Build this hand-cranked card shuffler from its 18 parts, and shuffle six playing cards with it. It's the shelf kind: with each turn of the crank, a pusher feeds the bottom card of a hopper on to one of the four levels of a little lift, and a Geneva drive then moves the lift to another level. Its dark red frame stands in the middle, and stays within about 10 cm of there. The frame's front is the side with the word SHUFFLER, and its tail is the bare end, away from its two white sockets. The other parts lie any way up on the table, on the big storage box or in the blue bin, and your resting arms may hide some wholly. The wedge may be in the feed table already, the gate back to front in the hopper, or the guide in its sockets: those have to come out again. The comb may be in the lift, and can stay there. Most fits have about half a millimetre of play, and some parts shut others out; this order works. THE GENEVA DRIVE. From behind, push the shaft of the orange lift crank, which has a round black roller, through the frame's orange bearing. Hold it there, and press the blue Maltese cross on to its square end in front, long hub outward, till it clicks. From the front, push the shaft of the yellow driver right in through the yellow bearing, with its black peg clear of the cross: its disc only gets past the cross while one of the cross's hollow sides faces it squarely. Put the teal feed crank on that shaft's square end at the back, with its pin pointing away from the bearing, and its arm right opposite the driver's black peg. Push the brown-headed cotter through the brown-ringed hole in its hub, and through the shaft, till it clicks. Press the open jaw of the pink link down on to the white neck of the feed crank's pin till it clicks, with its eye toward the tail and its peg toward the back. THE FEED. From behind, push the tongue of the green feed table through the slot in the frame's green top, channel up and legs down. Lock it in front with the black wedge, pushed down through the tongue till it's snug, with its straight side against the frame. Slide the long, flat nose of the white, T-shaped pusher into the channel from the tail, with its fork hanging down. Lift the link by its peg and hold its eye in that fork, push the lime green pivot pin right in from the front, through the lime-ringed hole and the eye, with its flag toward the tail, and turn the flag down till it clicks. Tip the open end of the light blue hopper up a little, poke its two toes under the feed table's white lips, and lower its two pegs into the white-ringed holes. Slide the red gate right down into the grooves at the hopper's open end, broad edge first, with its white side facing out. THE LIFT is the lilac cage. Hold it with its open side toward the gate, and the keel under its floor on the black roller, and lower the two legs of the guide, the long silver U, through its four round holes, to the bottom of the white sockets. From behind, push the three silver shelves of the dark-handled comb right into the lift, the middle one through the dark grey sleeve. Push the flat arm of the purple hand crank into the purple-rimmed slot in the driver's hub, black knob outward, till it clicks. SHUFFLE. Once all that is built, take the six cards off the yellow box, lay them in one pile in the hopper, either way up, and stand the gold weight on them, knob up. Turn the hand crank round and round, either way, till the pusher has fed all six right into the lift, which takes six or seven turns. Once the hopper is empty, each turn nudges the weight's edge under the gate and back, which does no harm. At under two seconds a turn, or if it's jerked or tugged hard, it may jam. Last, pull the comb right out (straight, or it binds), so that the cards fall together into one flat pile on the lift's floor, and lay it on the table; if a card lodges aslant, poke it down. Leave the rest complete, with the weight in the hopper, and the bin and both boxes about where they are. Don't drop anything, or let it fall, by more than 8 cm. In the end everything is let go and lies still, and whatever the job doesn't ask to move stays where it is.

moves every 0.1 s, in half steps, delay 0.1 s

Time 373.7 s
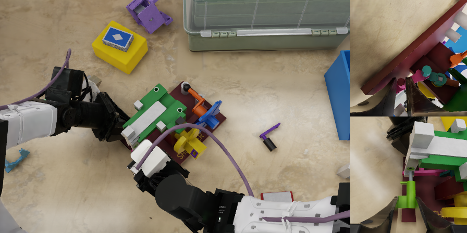C570 R486694296439542567569486571026 L478709319571568517552432552017

L500498500500500500495
L500498500500500500495
L500498500500500500495
L500498500500500500495
L500498500500500500508
